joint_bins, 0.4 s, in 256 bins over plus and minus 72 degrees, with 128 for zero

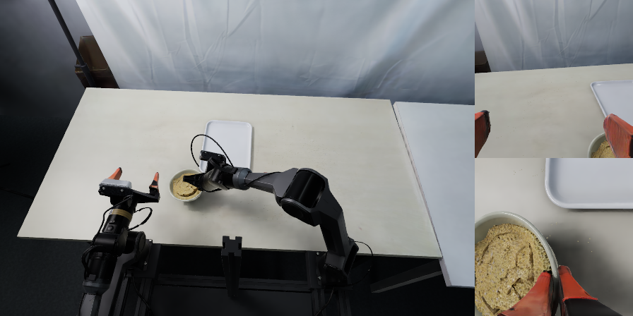R joints 62 116 -75 -11 27 69, 238 118 58, 30 35 -89, 9 -94 -34, 6. L joints -4 1 0 1 15 3, 184 295 199, 98 -1 -18, -3 -100 -9, 100. Camera -195 -21 931, 53 3 -85, 7 -100 1

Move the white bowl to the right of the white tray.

126 125 127 134 132 121 0 128 128 128 128 128 128 255
